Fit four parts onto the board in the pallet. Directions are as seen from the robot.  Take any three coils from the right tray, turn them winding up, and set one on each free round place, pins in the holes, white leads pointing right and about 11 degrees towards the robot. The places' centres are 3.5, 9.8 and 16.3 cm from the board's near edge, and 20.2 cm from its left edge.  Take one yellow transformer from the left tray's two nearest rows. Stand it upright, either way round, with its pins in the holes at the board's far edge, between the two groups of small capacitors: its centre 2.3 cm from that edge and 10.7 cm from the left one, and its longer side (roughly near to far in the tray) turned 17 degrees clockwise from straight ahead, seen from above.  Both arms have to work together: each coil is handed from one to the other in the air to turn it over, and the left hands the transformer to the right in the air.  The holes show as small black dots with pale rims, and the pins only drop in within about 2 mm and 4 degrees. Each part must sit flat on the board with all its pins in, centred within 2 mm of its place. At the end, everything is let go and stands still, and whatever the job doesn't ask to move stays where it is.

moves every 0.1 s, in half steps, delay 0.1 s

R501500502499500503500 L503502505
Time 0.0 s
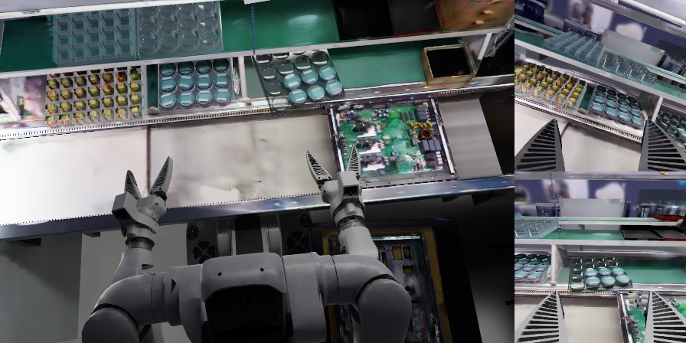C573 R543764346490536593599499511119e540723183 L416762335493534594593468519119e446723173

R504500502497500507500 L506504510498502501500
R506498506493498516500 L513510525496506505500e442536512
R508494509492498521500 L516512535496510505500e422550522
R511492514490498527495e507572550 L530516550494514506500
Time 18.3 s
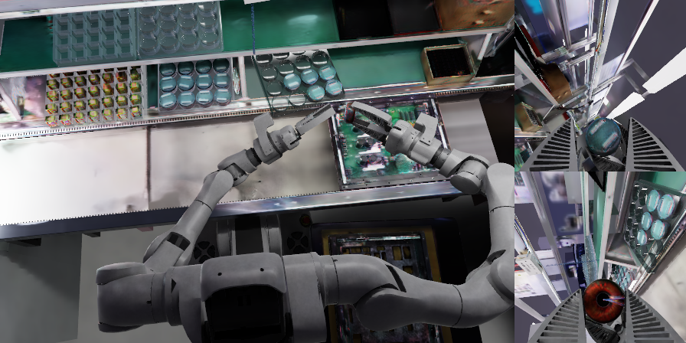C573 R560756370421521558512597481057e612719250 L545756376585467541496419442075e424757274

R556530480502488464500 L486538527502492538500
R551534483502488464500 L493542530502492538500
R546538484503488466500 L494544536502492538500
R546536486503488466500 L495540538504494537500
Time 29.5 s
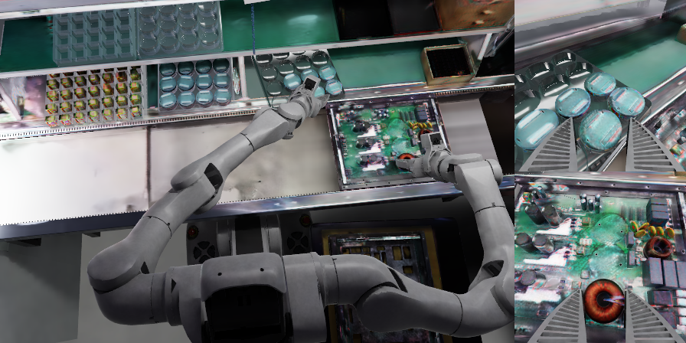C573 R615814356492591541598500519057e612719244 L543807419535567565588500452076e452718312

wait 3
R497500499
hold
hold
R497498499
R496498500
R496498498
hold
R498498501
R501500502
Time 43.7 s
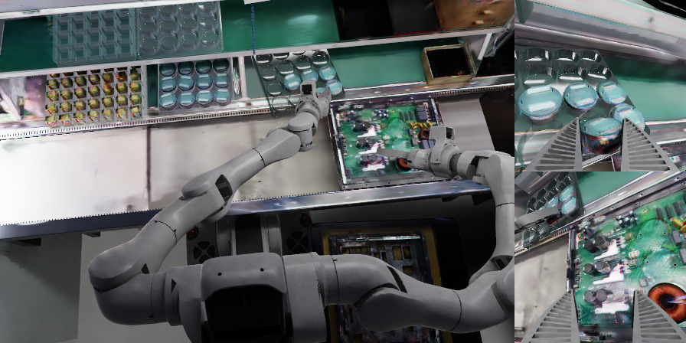C573 R595798356456579542588548502081e612718249 L544805419525562574596473490059e457721308

R477482500498508520500e505488501 L497450499
R469476500497510525500e504486500 L495444489502500492500
R468476498496510528500 L495446480505500485500
R466476497495512531500 L486472462510502478500
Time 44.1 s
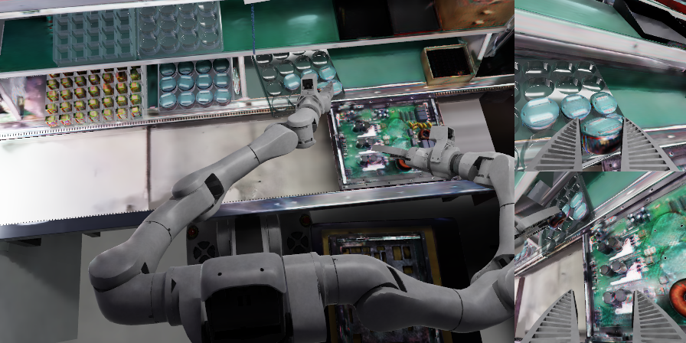C573 R588793356446572543579561497081e612717249 L544794418528560575595469489059e449726308

R465472500495512531500 L483486449513502471500
R465470500497512530500 L480498440514500466500
R465470500497512530500e502496492 L482500436513500464500
R464472498495512531500e503492489 L483502433513502464500
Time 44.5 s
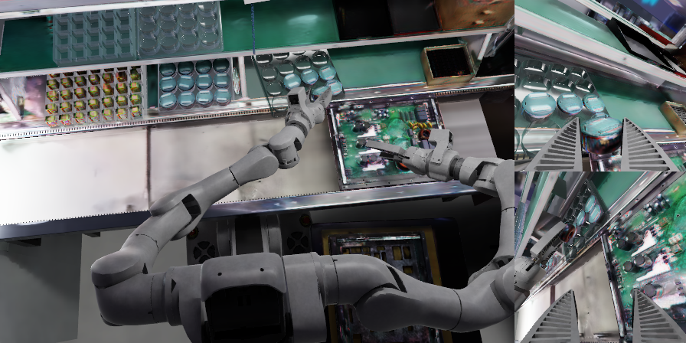C573 R580787356434560546563577489081e612719248 L543789408540545580586451484059e434740299

R467480496494512529500 L482502436516502465500
R468478498497512530500 L482500436516500465500
R467476499497512530500 L484496435515500463500
R465470500495512531500e499500487 L487484440515502463500
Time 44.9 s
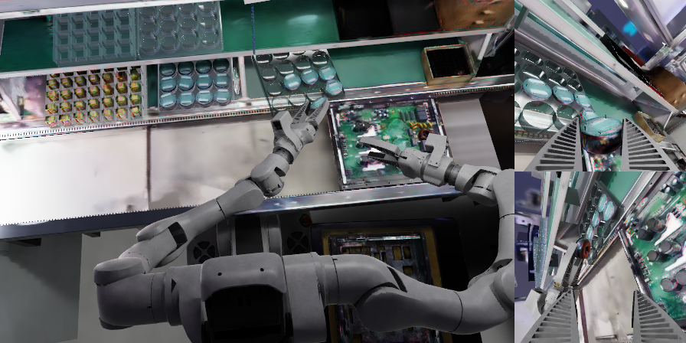C573 R572781355426546550543588483081e612719246 L540787396550524583571433476059e424752285

R464472498495510531500e500496484 L486476446515502463500
R467480496496510528500 L484468451516500465500
R468476501496512528500 L485464455514500466500e512526439
R465476500495512531500 L487460456513500464500e519524442
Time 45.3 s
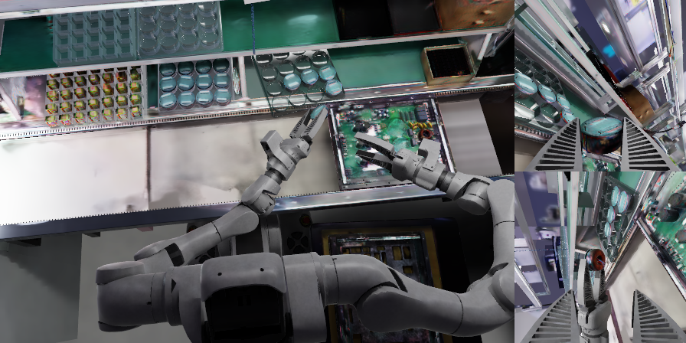C573 R564774355421530554521595478081e611720243 L538780386555500584551421466059e423758273

R466478497495512531500 L493460450514502461500
R465472500497512530500e496500474 L493458450515502463500
R463474501497512530500e498498473 L490456457515500463500
R477492497496508516500 L494474475508500479500
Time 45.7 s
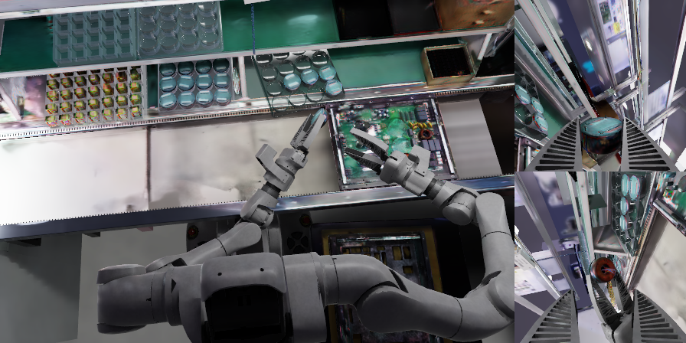C573 R556767354421512561494596474081e609723237 L536770375553474581526414456058e428761264

R483490499497506514500 L495478477507500481500
R481486500499508517500 L493470474510500478500
R478488499499508517500 L497472472510500478500
R489490505499504510500 L498484485506500487500
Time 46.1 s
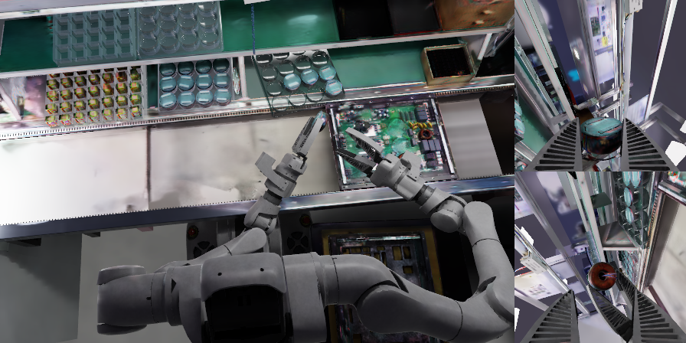C573 R552765354423505563484595473081e608723234 L535766371549464579515414451058e433762262

R490494503498504508500 L498486489505500490500
R489492502499504510500 L497484488504500488500
R488496500499504510500 L498484485504500488500
R493494504500504507500 L497486488504500491500
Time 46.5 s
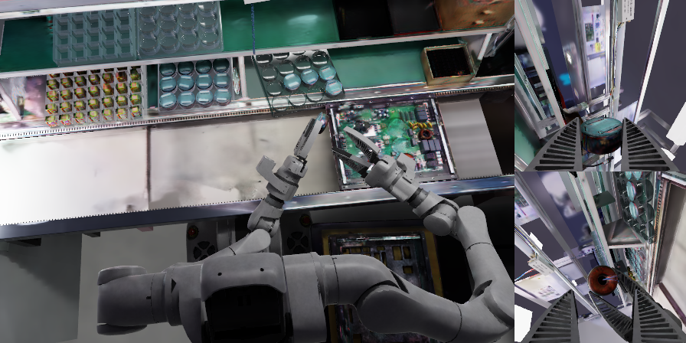C573 R549763354424500565477593472081e607724232 L535762368546457578508415448058e436762261

R494492506500504504500 L499490491505500492500
R495496503500502504500 L499492494503500493500
R496500500498502504500 L500492493503500493500
R497496502499502505500 L500490493503500493500
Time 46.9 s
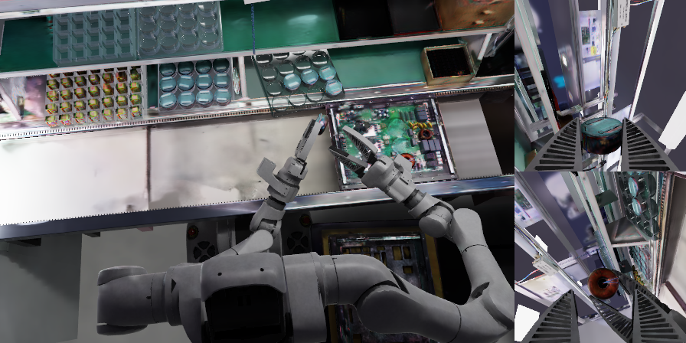C573 R548761354425497566472592473081e607725231 L534761367544453577504416446058e439762260

R496498500499502505500 L502492492503502493500
L501494495
R500498504 L502498496
R500498504
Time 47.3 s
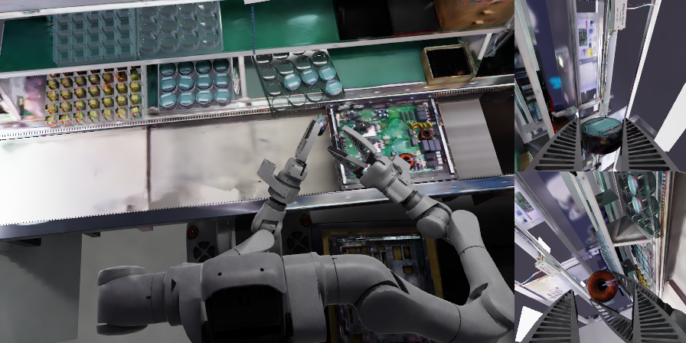C573 R547761354426496567469591472081e606725231 L534760366543450576501417445058e440762260

hold
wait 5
R495500503
R491500508500502500500
R483500518
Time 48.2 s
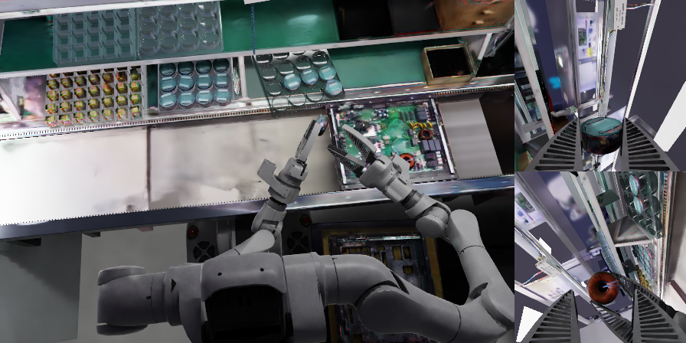C573 R547760355426495567469591473081e606726231 L534759365543450575500417445058e440762260

R475500524501502497500
R471496529501502497500
R468496529499504498500
R472498524499502498494
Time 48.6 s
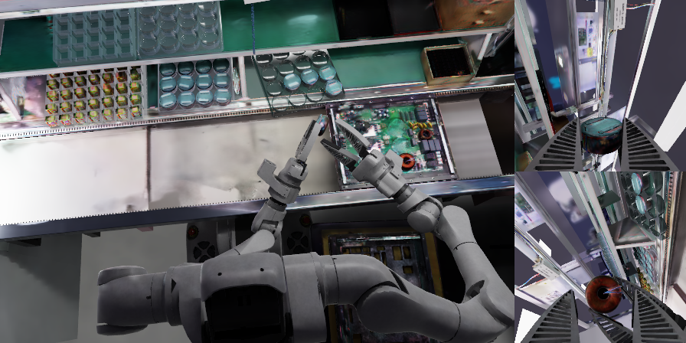C573 R542760360428496569469591473081e606726232 L534759365543450575500417445058e440762260

R478500518502500499494
R487500513502500499494
R494496509
R497500502500500500494
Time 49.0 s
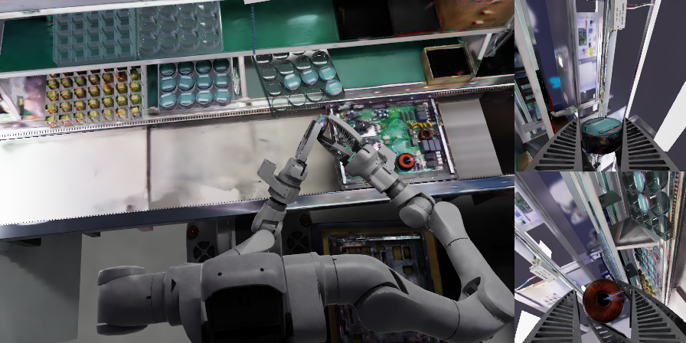C573 R538760363428496569469591474074e606727233 L534759365543450575500417445058e440762260

R499500503500500500488
R501500502500500500488
R503502501499500498488
R502502499499500498488
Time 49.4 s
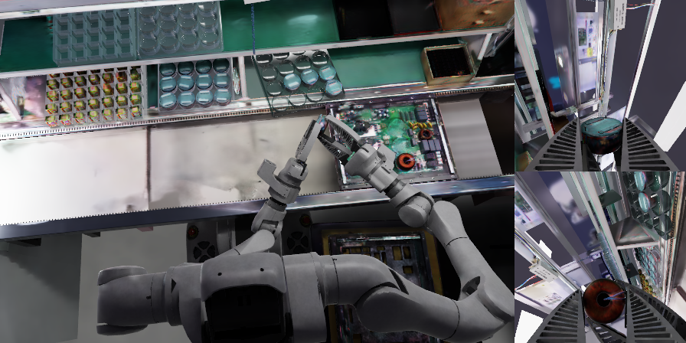C573 R538760363428496569469591474059e606727234 L534759365543450575500417445058e440762260

R503502501500500500488
R503502501500500500494
R503500501500500500494
R500500500500500500494 L498500501500498500519
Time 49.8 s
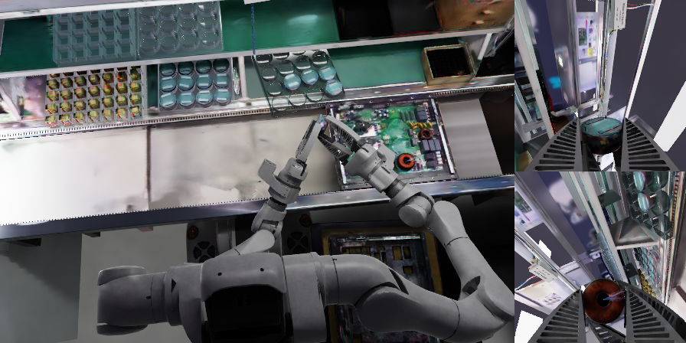C573 R538760363428496569469591473058e606727234 L534759365543450575500417445058e440762260

R502500499500500500504 L498500501500500500519
L498500501500500500513
hold
hold
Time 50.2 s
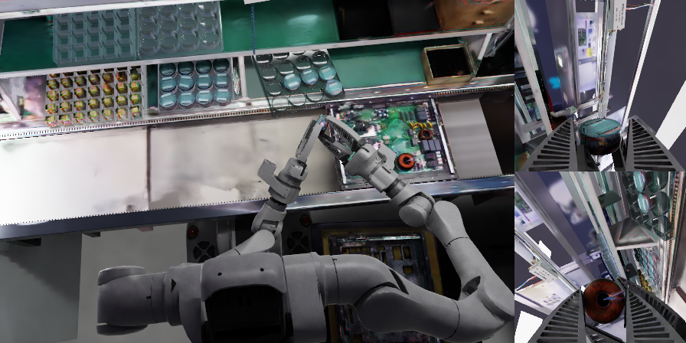C573 R538760363428496569469591473058e606727234 L534759365543450575500417444076e440762260

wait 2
R505500497500498496500 L497500502498500504500
R513502494499498491500 L493500504498500508500
R529514487497496483500 L489500505499502517500
R541522480496494474500 L482502509497502525500
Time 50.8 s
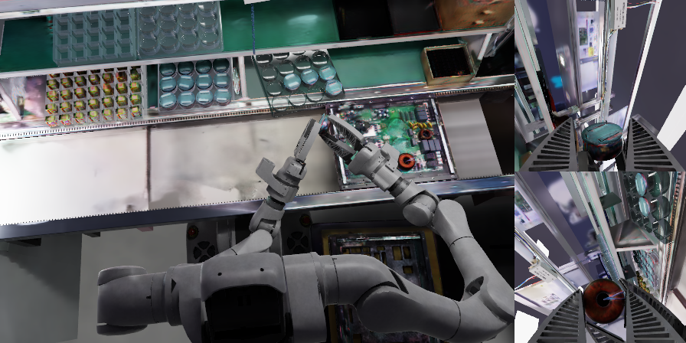C573 R542759363427500569475593473058e608724234 L533759366546454576505416446076e434762260

R551530481494492466500 L476506519496502533500
R557538482492492463500 L479514527496504535500
R557542489493492462500 L483522538495504538500
R556544496493492462500 L487526545495504538500
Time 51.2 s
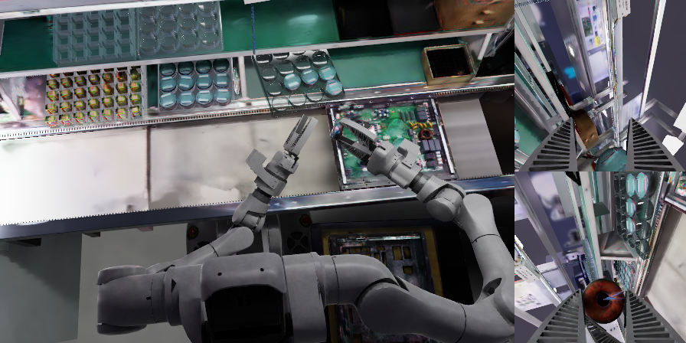C573 R552764362426518565497596471058e611718234 L529761371555467577521417449076e421761261

R554540505493492462500 L491528550495504538500
R554538505493490462500 L492530552495504538500e451476532
R554538505493490462500 L490528553495504538500e459476532
R554538507495492461500e506492525 L492532549495504538500
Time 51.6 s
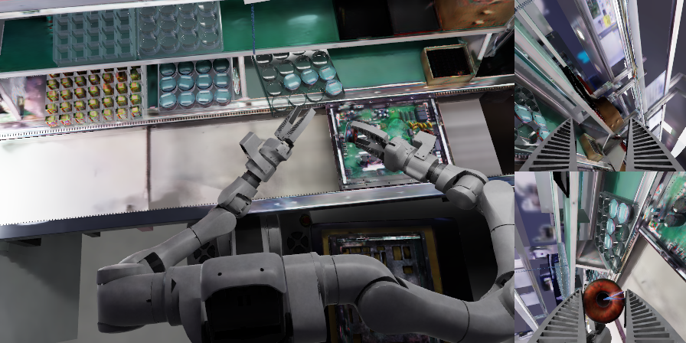C573 R565772363432542559528590468058e613713238 L527768383563489576544424452076e408756269

R555538509495492461500e505496523 L491530550495504538500
R555530514496492463500 L488526554497504537500
R556526515496492463500 L489524556497504537500
R555530514496492463500 L489526556496502540500
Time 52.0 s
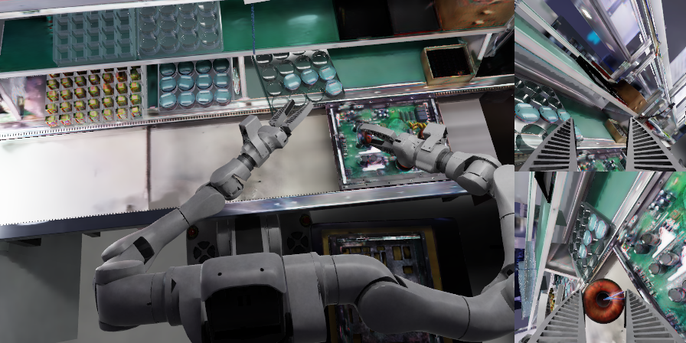C573 R576779365443562554553578467058e614711243 L525776393566509575561435454076e403749278

R556532511496490463500 L489526556496502540500
R557532510495490461500 L493526554497504537500
R556532511495492461500 L491526555497504537500
R554532512495492461500e498502524 L491526555495504538500
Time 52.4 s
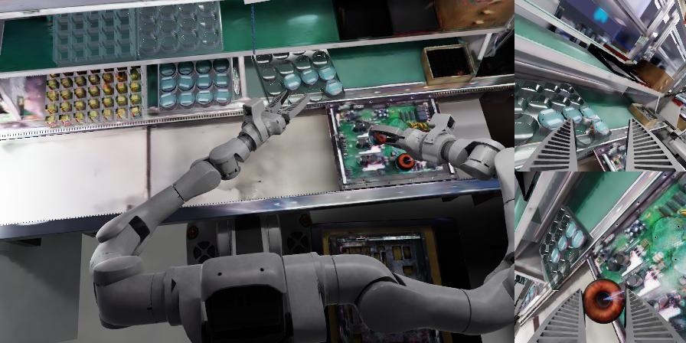C573 R588786366459577549574559469058e615708249 L523782403562529573575452455076e403742289

R556530515498492462500e498504524 L492524556495504538500e526462559
R555520521501490462500 L492524556494504536500e535462558
R554522519498492462500 L495526554494504536500
R556526520497492460500 L494524555495504538500
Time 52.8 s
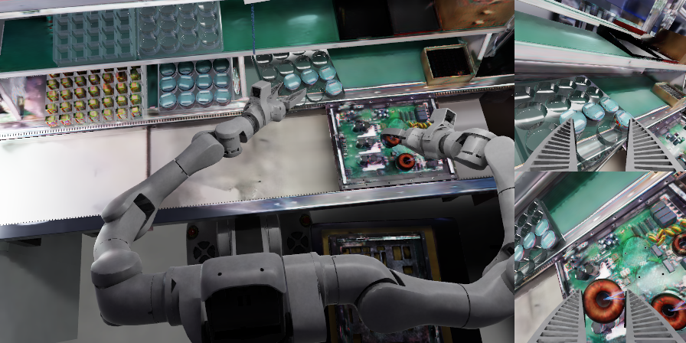C573 R598792368476586545587539472058e615707253 L521788412555546570583469455076e407734300

R549530515497492464500 L496522551496502535500
R539528511497492469500 L499518545497502530500
R531524509499494475500e498508515 L502516534498502524500
R526520508499496479500e497512511 L500514528500502519500
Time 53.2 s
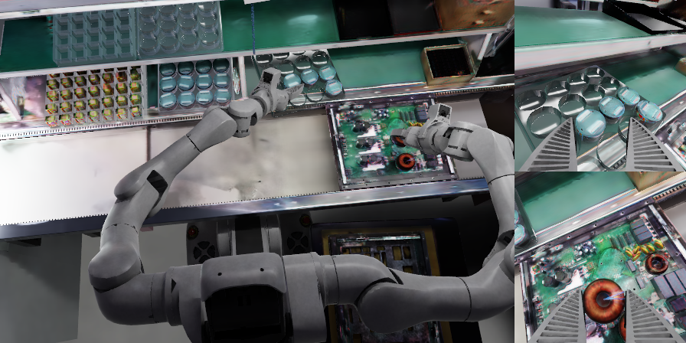C573 R608798369495591542596517476058e615705257 L520794421544560567588486454076e417725310

R519504519502498485500 L502514520499502514500
R515502517502498487500 L504512514498502513500
R512508509500498488500 L505510511499502510500
R511508507501498490500 L505506509500502507500
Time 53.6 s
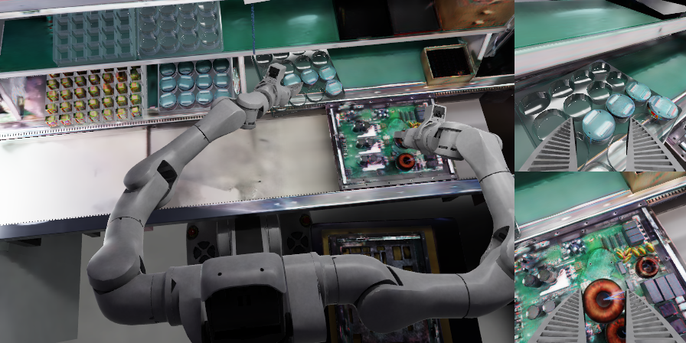C573 R611801371504591541597506478058e615707259 L519797425538565566588495454076e424720314

R509506504500498493500e497516502 L504506507500502507500
R509506504500500493500e497520502 L503506505500502507500
R505494516504500495500 L505508504
R505496516503498493500 L505508504499500505500
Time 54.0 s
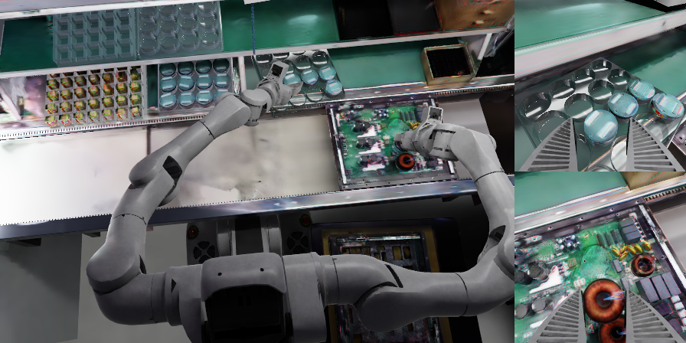C573 R613803370507591540598502478058e614708259 L519799426536566565588498453076e427717316

R507504508501498495500 L503508505
R507500508e497512502 L504502502
R503498505e497514499
R501492509
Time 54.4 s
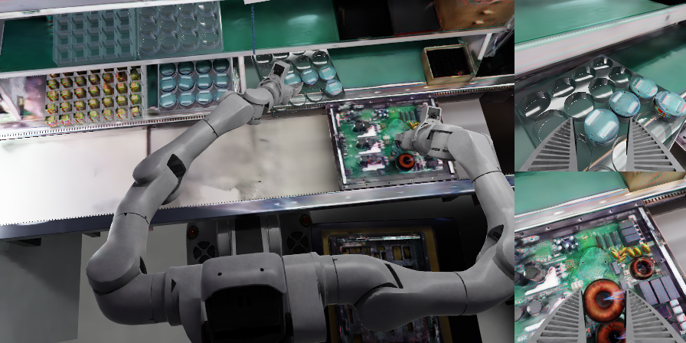C573 R613804371508591540598500479058e614709260 L520800427535568565589499454076e430716316

R501494506
R504498502
hold
hold
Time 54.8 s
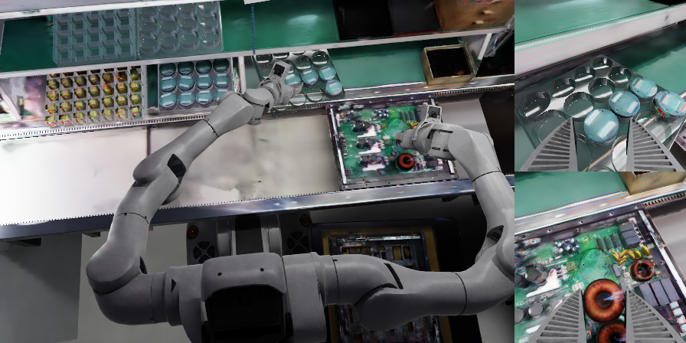C573 R614804371509591541598500479058e614710260 L520800427535568565588500453076e430716316

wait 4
R500504500 L501502502
R499508498 L502504503
R498508501 L501506506
R498508504e494524501 L501506506
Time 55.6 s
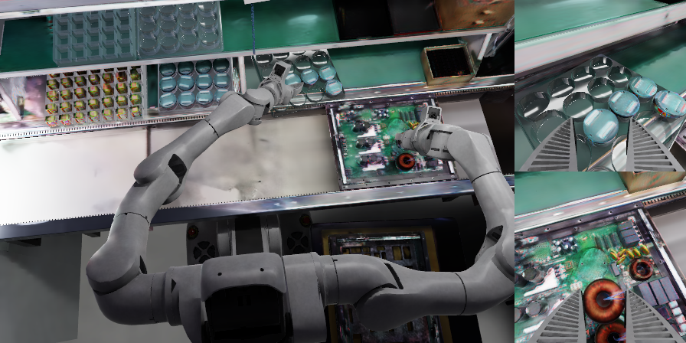C573 R614805371509591541598500479058e614711260 L520801427535568565588500453076e431716317

R499510503e492530502 L503506505501500502500
R496496512 L503504505
R498498508 L503502505
R498508501 L501504506
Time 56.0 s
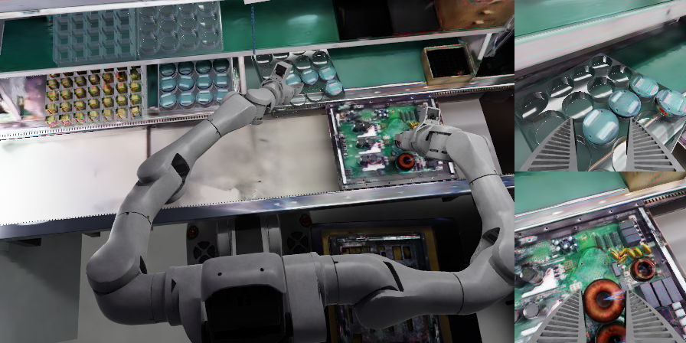C573 R614807371509591541598500479058e613715259 L521802428534568565588501453076e433715317

R498510501e489536502 L501506506
R500506504e486544504 L503504505
R494500509 L503504505
R495502508 L503504505
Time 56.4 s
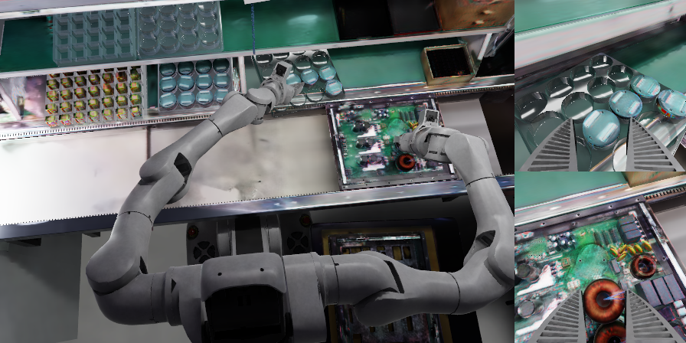C573 R614809371509591541598499479058e611719259 L521803429534568565588501453076e434715317

R497510499 L501506506
R499506503e488530503 L500504504
R500506504e484534505 L502504503
R493506504 L503506505
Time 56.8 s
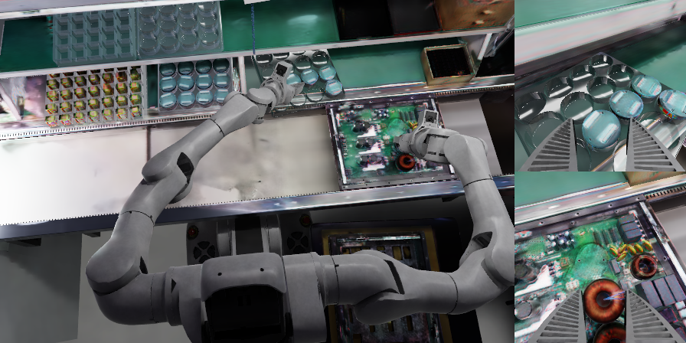C573 R614810371509591541598499479058e610722260 L521804430534568565588501453076e436714317

R497508502 L503506505
R499508498 L501504506
R498506501 L501504506
R499508503e490516503 L501504506
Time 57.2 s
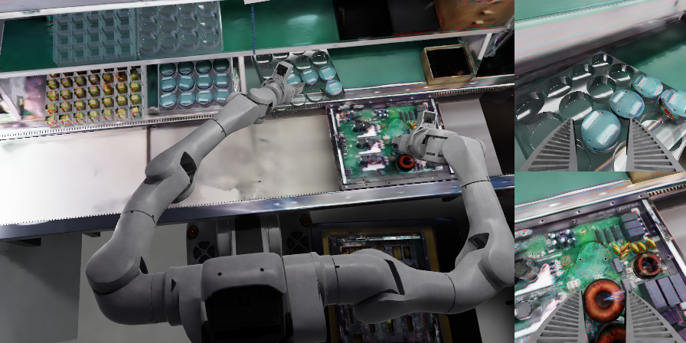C573 R614812371509591541598499480058e609725260 L522805430534568565588501453076e438714317

R500506504e493516504
hold
hold
hold
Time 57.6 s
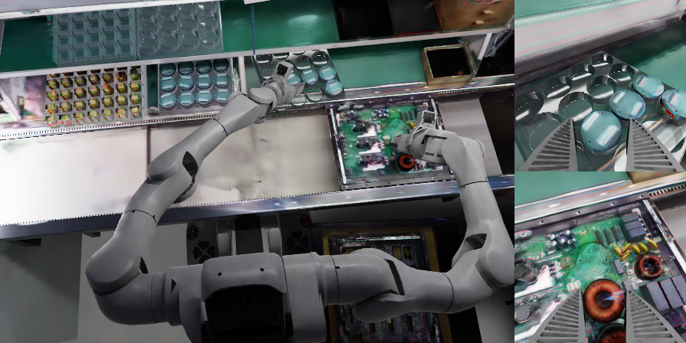C573 R614812372509591541598500479058e608726260 L522806431534568565588501453076e439713317

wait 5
L500502500
R499502498
L502504499
R499504498 L502504499500502500500
R499506498 L499504498
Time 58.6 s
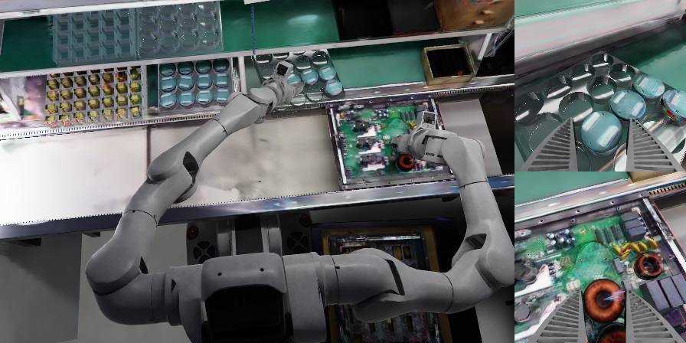C573 R614813371509591541598500479058e608727260 L522806431534568565588501453076e439713317

R499508498 L497504499
R500506500 L497506502
R501504502 L498506501
R502502503 L500504500
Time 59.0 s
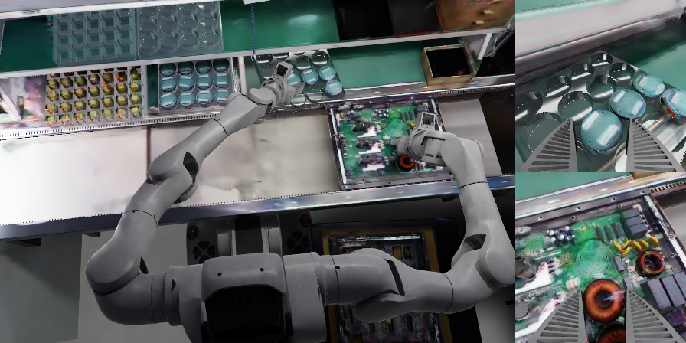C573 R613814371509591541598500480058e608727260 L522807431535568565588501452076e439713317

hold
R500500500
hold
hold
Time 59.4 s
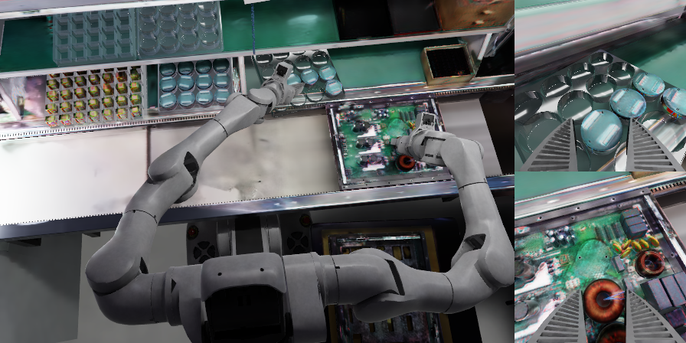C573 R613814371509591541598500479058e608727260 L522807431535568565588501452076e440713317

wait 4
R500498500
hold
R501498502
hold
hold
hold
R499500503
hold
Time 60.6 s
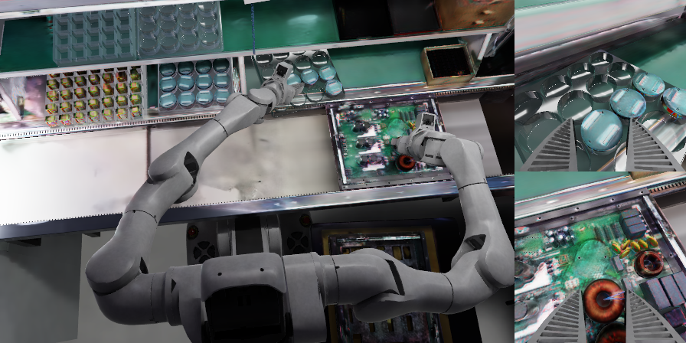C573 R614814371509591541598500479058e608727259 L522807431535568565588501452076e440713317

R498502501
hold
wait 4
R500502500500500500514 L500500500500500500494
R500500500500500500508 L500500500500500500494
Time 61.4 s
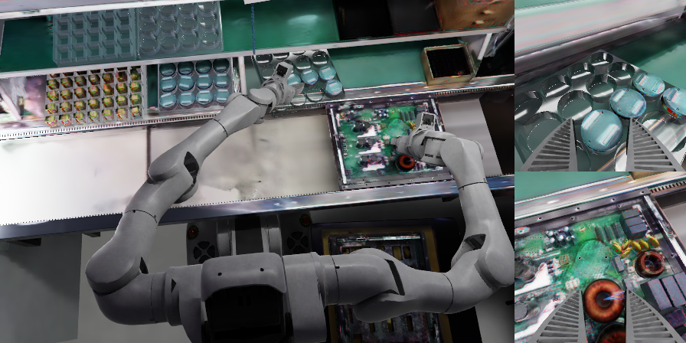C573 R613814371509591541598500479060e608727260 L522807431535568565588501452075e440713317

L500500500500500500488
R504500500 L500500500500500500488
R504500500 L500500500500500500488
R504500500 L500500500500500500488
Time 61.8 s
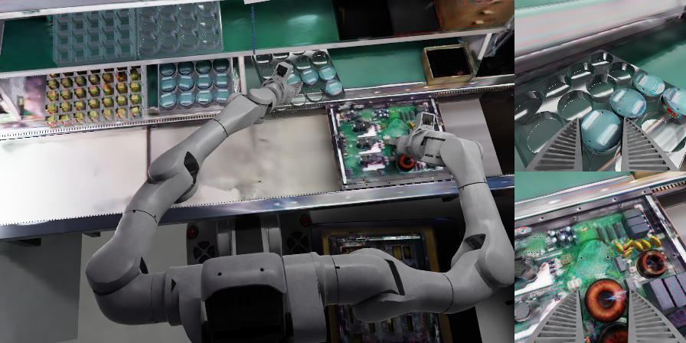C573 R613814371508591541598500480065e608727260 L522807431535568565588501452057e440713317

R504500500 L498500501500500500488
R504500500 L498500501500500500494
R504500500 L498500501500500500494
R504492500 L500490500500500500494
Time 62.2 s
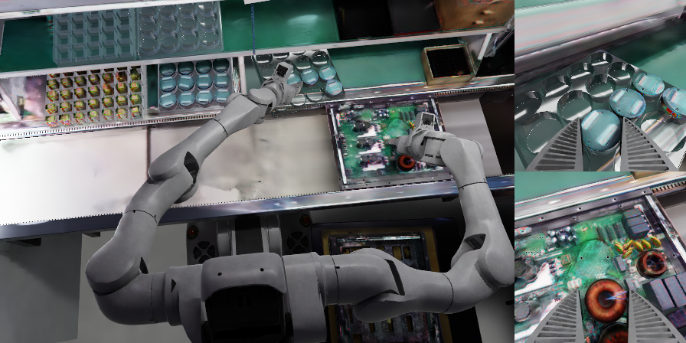C573 R613814371508591541598501480065e608727260 L522807431535568565588500452056e440713317

R504484500 L500482500500500500504
R501466497 L498462501
R493456492498498504500 L496446500
R480452491499498510505 L501440490499500491500
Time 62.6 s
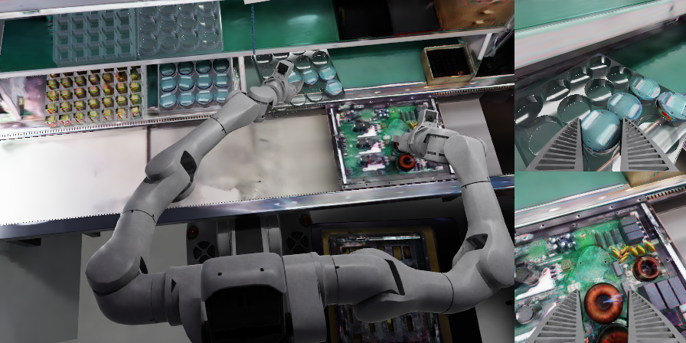C573 R614809372508590542598501479065e608726260 L523802430535568565588500452056e436713317

R475454489500500516505 L505444481500502484500
R460464484501502525511 L508466463499504475500
R452472482501504532509 L514482450497506469500
R449476482501504537510e507490481 L518492440497506464500
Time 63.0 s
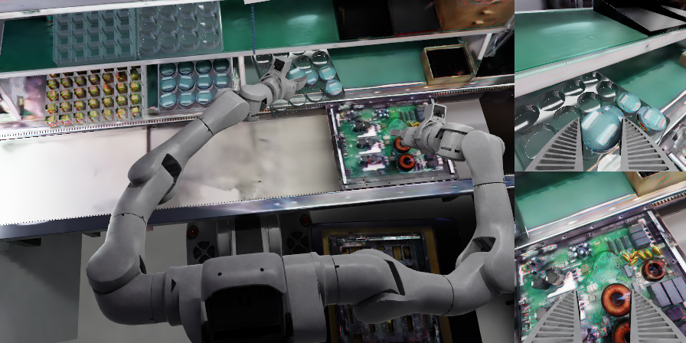C573 R608799372496590544597515478074e609724259 L526792426546562564586489450056e425718315

R450472483502504538506e508484479 L521494438498506462500
R456472482503504536500 L521496438497506460500
R457468484503504536500 L521496438497506460500e459566440
R455464483502502538500e507488484 L521492438497506460500e468564440
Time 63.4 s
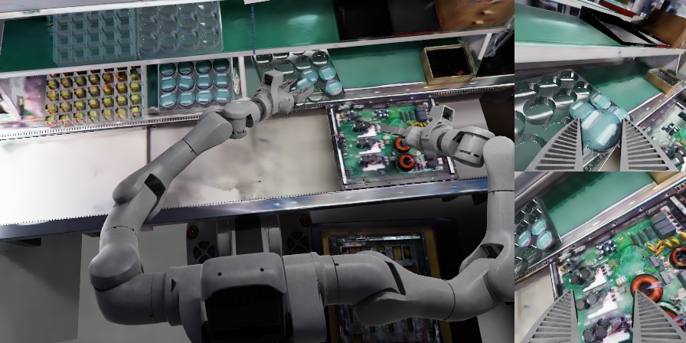C573 R598792370475585547589540476081e610723256 L531789414564548560577466446056e413729306

R457460486504502537500e509480483 L525496433497508460500
R460464484503504536500 L522484440497508460500
R458464485501504537500 L517472447497506460500
R457460486502504538500 L516462453497506460500
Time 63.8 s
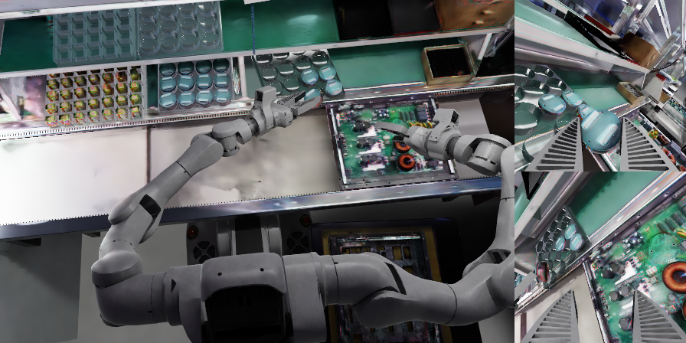C573 R588782368452572551572565476081e611722253 L536785401579527555559444442056e409740295

R456456489504504537500e505488481 L517456455496506458500
R456456489504504537500e507484477 L515452458497506460500
R462464488503504536500 L515452458498506459500
R462462488503504536500 L516450457498506459500e524532467
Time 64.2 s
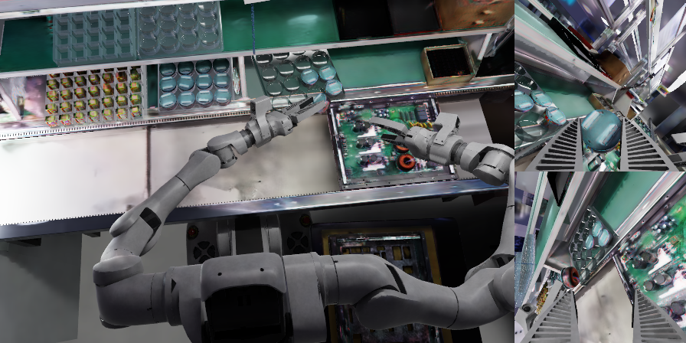C573 R579773367437555555552582477081e611721250 L540776392586504550538429440056e410745289

R458458488504504537500 L516450457496506458500
R457454491505504539500e502494480 L520450455496508458500
R457454491505504539500e504490479 L519448458498508459500
R461466489502504534500 L517446462498506459500
